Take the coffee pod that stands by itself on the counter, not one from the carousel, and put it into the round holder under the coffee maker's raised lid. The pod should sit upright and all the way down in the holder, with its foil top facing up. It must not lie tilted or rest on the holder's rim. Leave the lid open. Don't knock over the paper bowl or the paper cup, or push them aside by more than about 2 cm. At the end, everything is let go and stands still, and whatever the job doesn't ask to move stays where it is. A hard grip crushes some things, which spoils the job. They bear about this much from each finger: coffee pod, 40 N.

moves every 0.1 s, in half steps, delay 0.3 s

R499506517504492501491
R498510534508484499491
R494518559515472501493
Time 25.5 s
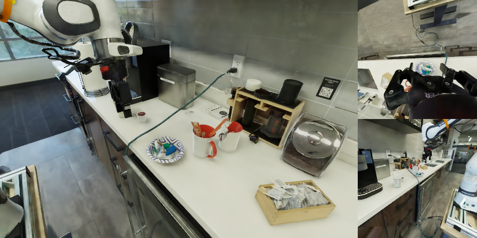C532 R457576372513596477447527580088e352482321

R490524575520464502500
R489528585524458503500
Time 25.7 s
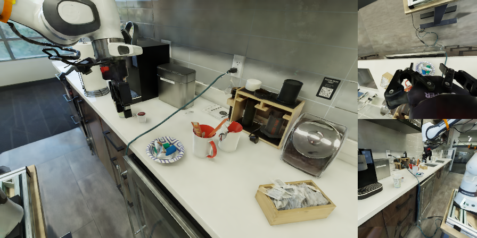C532 R457576373514597478445526579078e352482321

R489528590526456502500
R491530591527454504500
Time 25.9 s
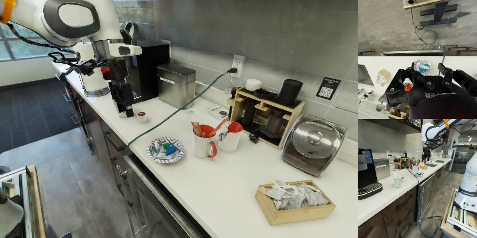C532 R457578379516597483439523576079e352482321

R491528591527452504500
R492528593527452504500
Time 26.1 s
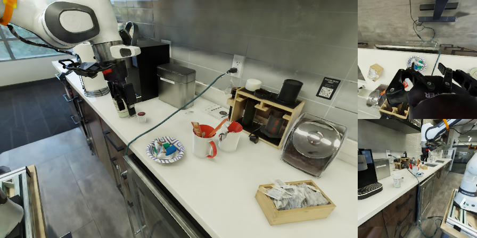C532 R456580386517598491431519570079e353482321

R492530593526452502500
R494530592526452502500
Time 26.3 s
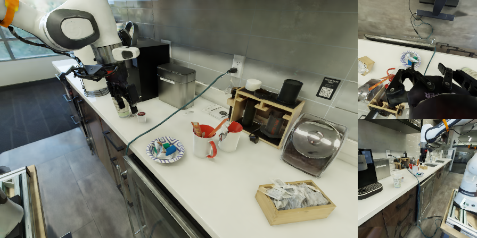C532 R455582393517599500423514562079e355482321

R494532592526452502500
R496534592526452502500
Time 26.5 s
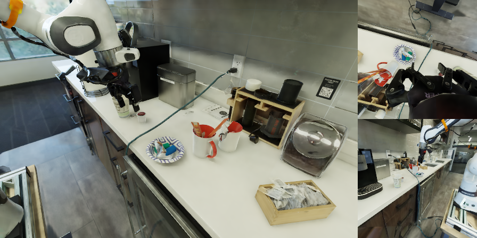C532 R454584400516598508416509553079e357482321

R496536592525454500500
R498538591525454500500
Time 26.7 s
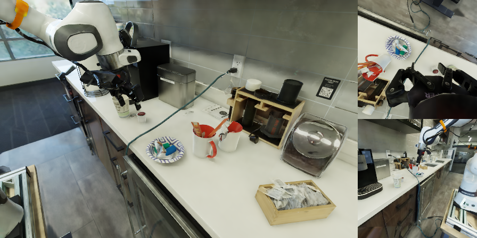C532 R453587407514598517410506543079e360482323

R500540592525452498500
R504542591525452498500
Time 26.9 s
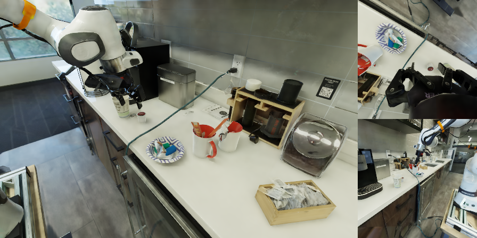C532 R452589414511596525405502532079e363482325

R510540589523454499500
R513530567516466499500
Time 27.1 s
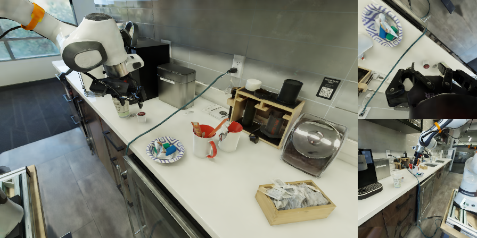C532 R450593420507594532402500521079e366482328

R517526560514474498500
R515522554511478496500
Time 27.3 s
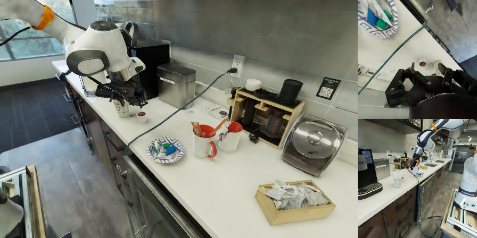C532 R449596426502592539400499509079e370483332

R513520553511480496500
R511514543510484497500
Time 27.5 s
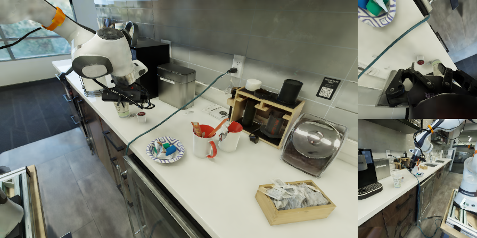C532 R450599430499591542400498502079e372484336

R512514538508490498500
R510510532504494499500
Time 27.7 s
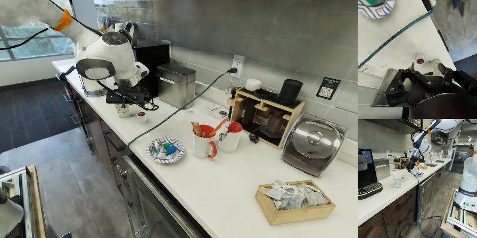C532 R449601433497590544400499497079e374484339

R510508530
R510508530
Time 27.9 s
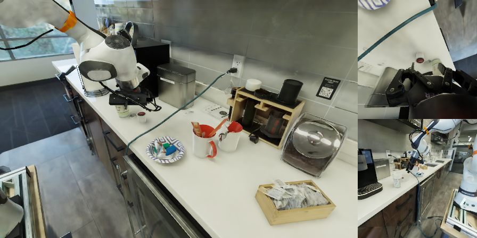C532 R450602436496589545400499494079e375485341

R509506529
R509506529
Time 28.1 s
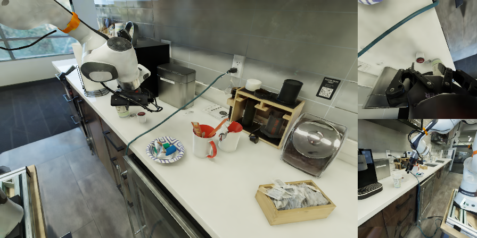C532 R450604437496589545400499493079e376486342

R509508529
R510504524
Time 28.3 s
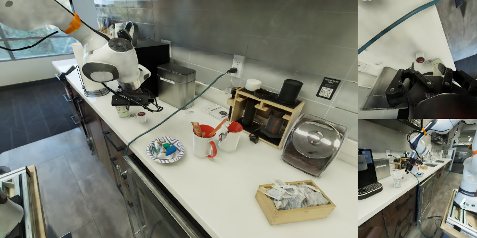C532 R450604438495589545400498493079e376486344

R509502520
R509498516
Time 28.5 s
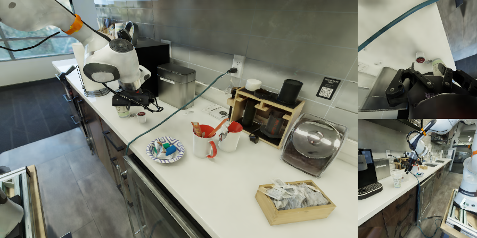C532 R450605439495589545400498493079e377486345

R509496514
R509494514
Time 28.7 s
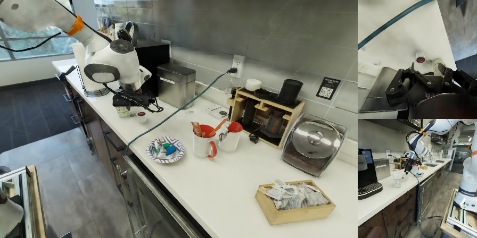C532 R450606440495589545400498493079e377487346

R509494514
R506496513
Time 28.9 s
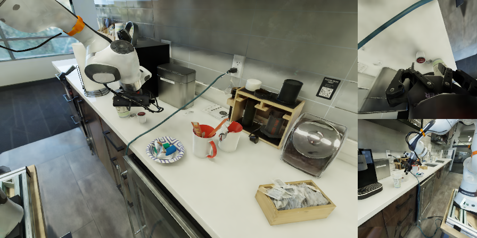C532 R450606440495589545400498493079e377487346

R504498507
R501500504
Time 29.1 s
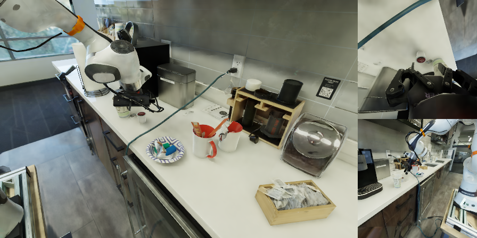C532 R450605441496589546400499493079e378487346

hold
hold
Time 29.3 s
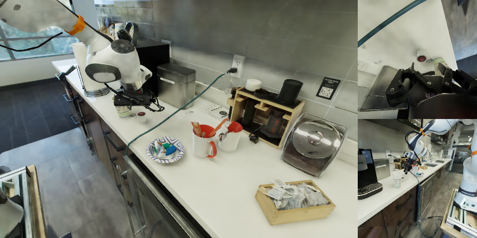C532 R451605442496589546400499492079e378487346

hold
hold
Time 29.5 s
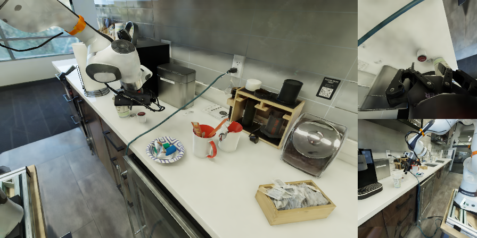C532 R451605442496589546400499492079e378487347

R504520511
R505540523
R508556531
R508562533
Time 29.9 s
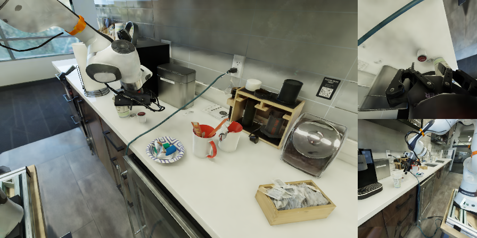C532 R451605442496588546400499492079e378487347

R510558530
R510542524
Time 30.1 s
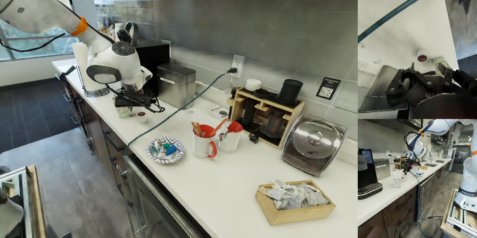C532 R451609444496588547400499493079e379488350

R509530520
R507522517
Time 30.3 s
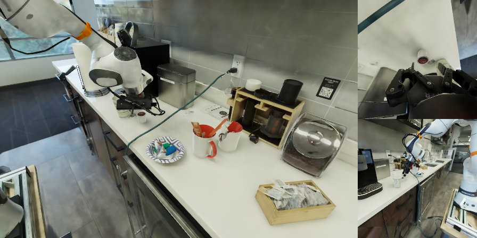C532 R451614446496589546400499492079e381490353

R506518513
R506516511
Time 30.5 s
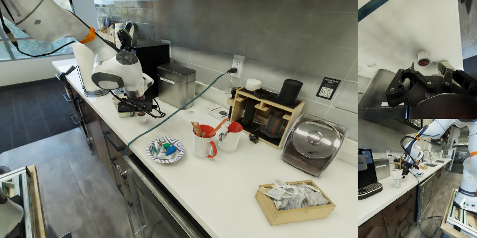C532 R451617448496589546400499492079e382492356

R505516509
R505516509
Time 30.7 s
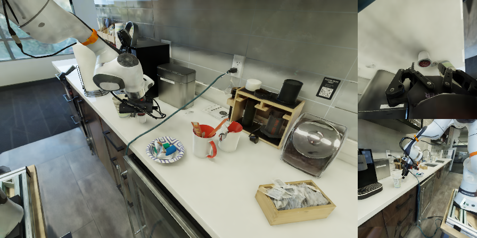C532 R451618449496589546400499492079e383493357

R505516509
R506512506
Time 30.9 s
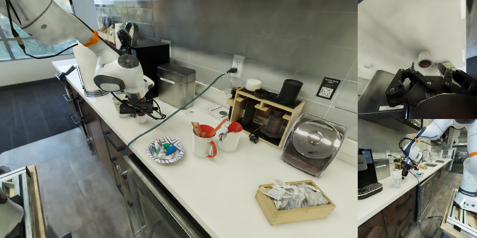C532 R451619450496589546400499492079e384493358

R505508503
R506502500
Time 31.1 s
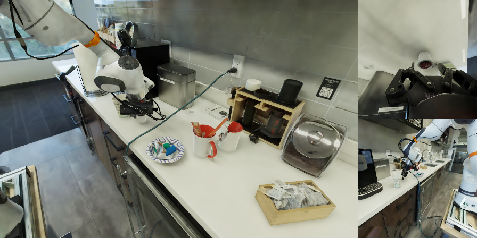C532 R451621450496589546400499492079e384494359

R506500500
R506498498
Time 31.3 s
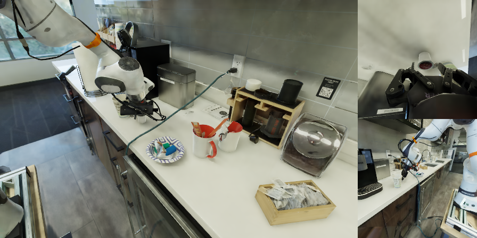C532 R451622451496589546400499492079e384494360

R506498498
R504498499
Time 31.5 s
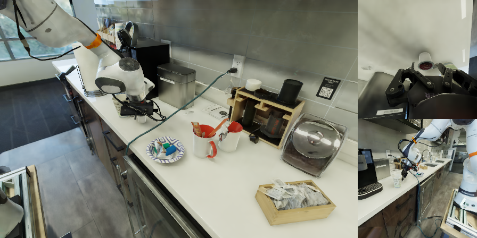C532 R451622451496589546400500492079e385495360

hold
hold
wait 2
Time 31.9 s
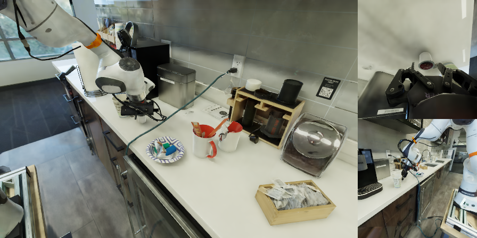C532 R452621451496589546400500492079e385495360

hold
R499500498500500500460
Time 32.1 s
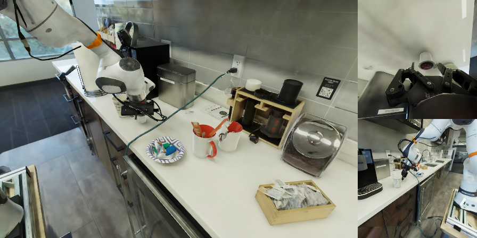C532 R452621451496589546400500493079e385495360

R499500498500500500460
R499500498500500500460
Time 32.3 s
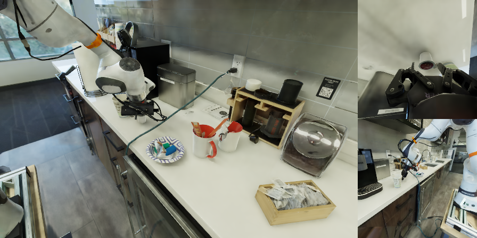C532 R452621451496589546400500492079e385495360

R499500498500500500465
R500500500500500500475
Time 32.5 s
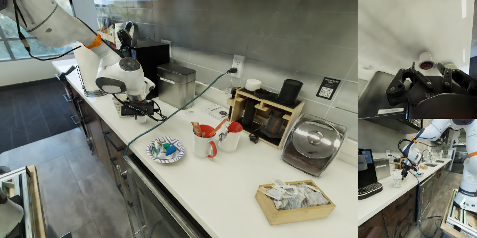C532 R452621451496589546400500492065e385495360

R499500498500500500481
R499500498500500500481
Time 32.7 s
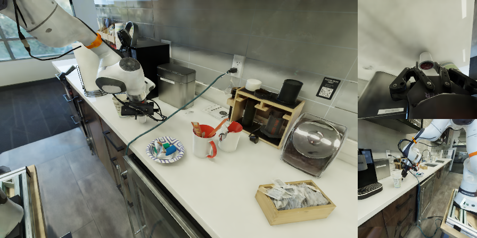C532 R452621451496589546400500492050e385495360

R499500498500500500481
hold
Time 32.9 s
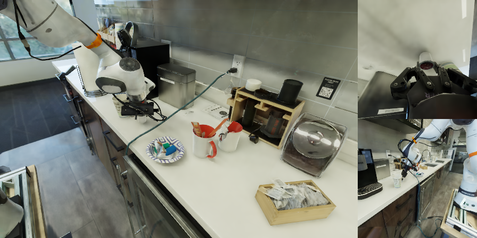C532 R452621451496589546400500492050e385494360

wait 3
R499482498
R499466498
R497432499
R497402499
R491368499
R483346499
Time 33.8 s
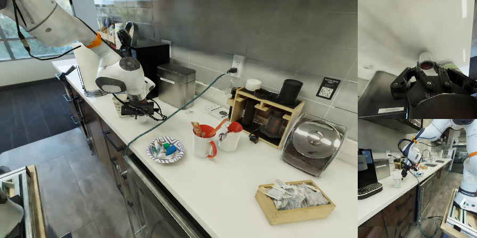C532 R452619451497588547400501492050e384494359

R465340509499508504490
R451342518497516505490
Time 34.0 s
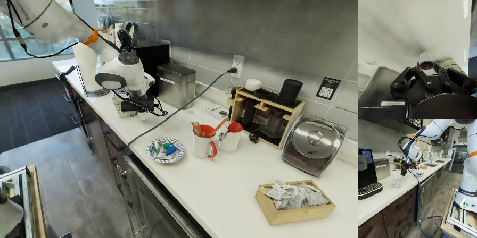C532 R453612452498588547400502492050e382492356

R429360535497522505490
R414374546496528506490
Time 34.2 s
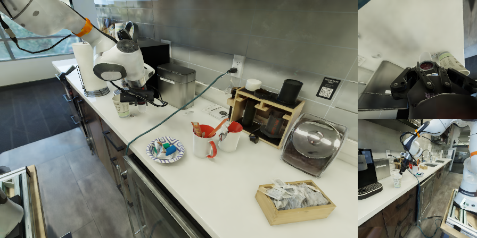C532 R453600453498588548400502493050e379489351

R404390556496530506490
R402398563495532504490
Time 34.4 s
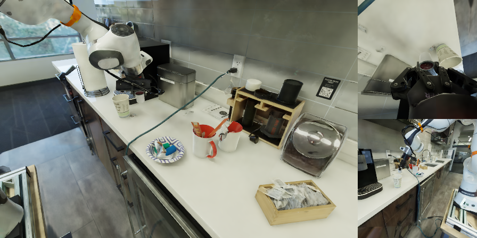C532 R450588456500587549400502497050e376486346

R405400564495534504490
R408400567497536503490
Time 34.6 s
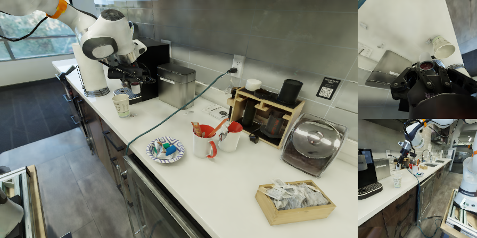C532 R443579461503587548400501504050e372485342

R412400566497536503490
R414400565495536504490
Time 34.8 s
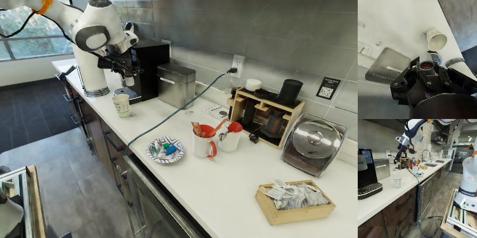C532 R435571467506588548401501512050e370484341

R416400567495536504490
R419400568494536502490
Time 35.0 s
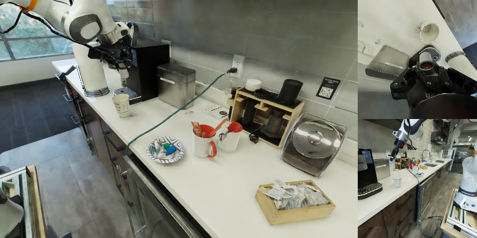C532 R428564473510587548402500520050e368484340

R424406579496536501490
R432412591496538501490
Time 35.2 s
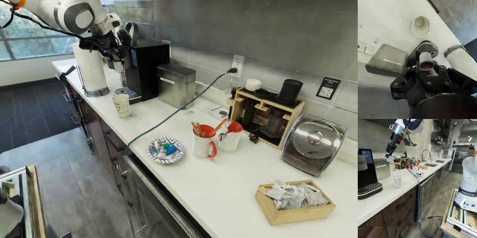C532 R421556479513587547404499527050e366484340

R452438599496534499490
R472458603494532500490
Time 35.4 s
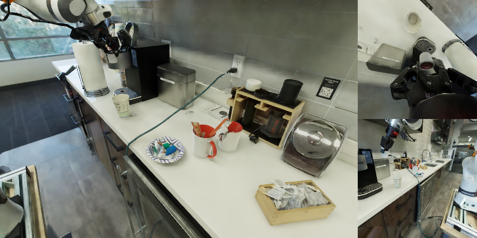C532 R413548483516588546406499534050e365484341

R485474605494530500490
R500486584496524499490
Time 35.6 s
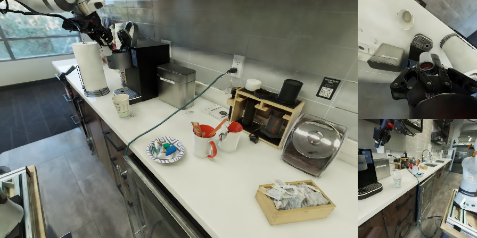C532 R407542489519587545409499541050e365485344

R505494587496518499490
R508498590495514497490
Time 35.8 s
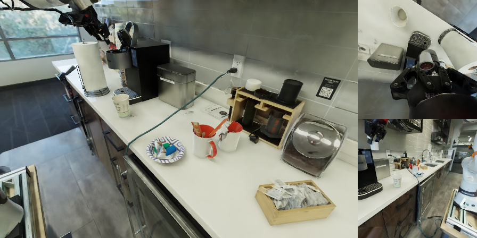C532 R405539496521588543411498546050e367486350

R506498592497512497490
R507500580497510497490
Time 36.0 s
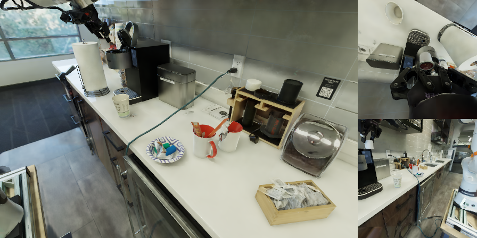C532 R404539502521588542413498549050e368489356

R506502572497508497490
R507502561496508495490
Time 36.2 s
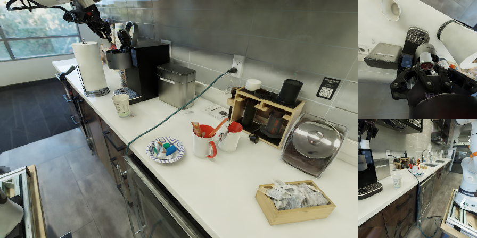C532 R404539508522588542414498550050e370492362

R507500554496508495490
R505500549496508495490
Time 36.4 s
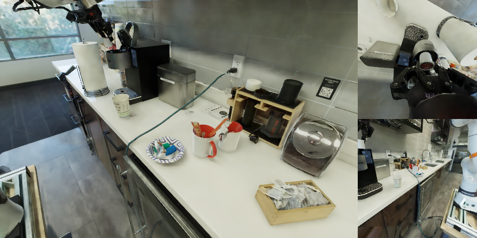C532 R405540513521588542414497551050e371495367

R503500541496508495490
R503498530496508495490
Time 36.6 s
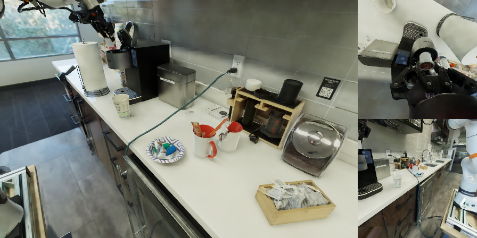C532 R405540516522588541414497551050e372497371

R502498525496508495490
R501498523498508494490
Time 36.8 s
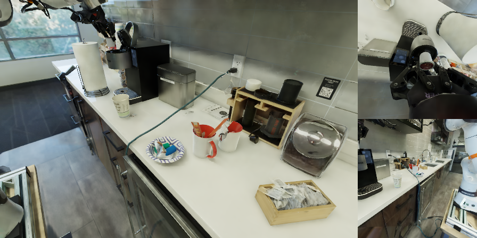C532 R405540519522589541414497551050e372500374

R501498523498506494490
R501500523496506495490
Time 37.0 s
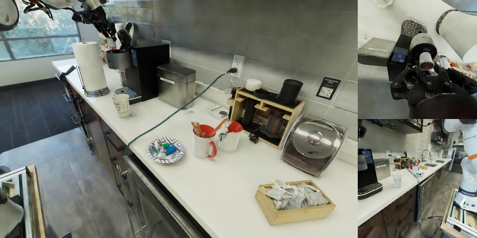C532 R406540521521589541414497551050e372502376

R500500521496506495490
R499500517496506495490
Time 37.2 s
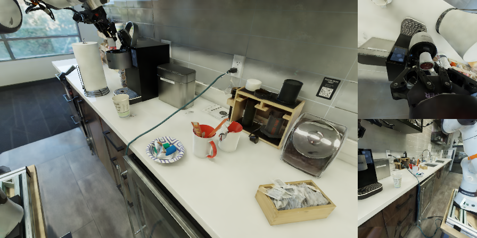C532 R406540523521588541414497551050e373503378

R499498511496506495490
R498498507496506493490
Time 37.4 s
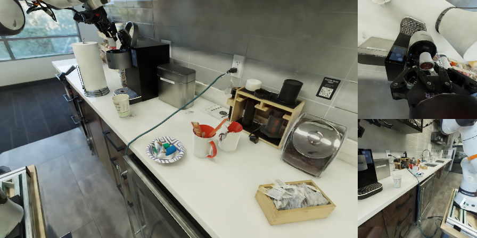C532 R406540524521589541414497551050e373504379

R497498503496506493490
R496498501496506493490
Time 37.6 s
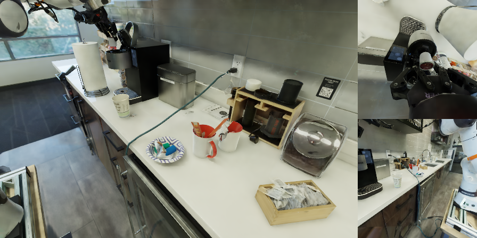C532 R406541525521589541414497551050e373505380

R498498501496506493490
R499498503498506494490
